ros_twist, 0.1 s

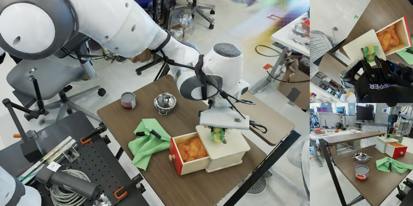R 670 -167 146, 10 -10 -99, -68 72 -14, 35. Camera 224 -409 806, 38 54 -75, 82 -57 0

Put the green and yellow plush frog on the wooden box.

twist: {linear: {x: -0.004, y: 0.002, z: 0.005}, angular: {x: 0.01, y: 0.01, z: 0.03}}
gripper: {position: 0.000}
